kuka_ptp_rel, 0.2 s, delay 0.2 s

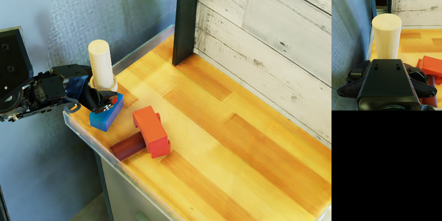R joints 64 34 25 82 -49 -34, 272 284 73, 85 5 -53, 5 -100 -1, 54. Camera 23 -139 670, 39 44 -81, 74 -67 0

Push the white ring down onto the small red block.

PTP_REL {A1 2.06, A2 -1.77, A3 1.77, A4 2.68, A5 -0.70, A6 -1.36}
GRIP(54.5)
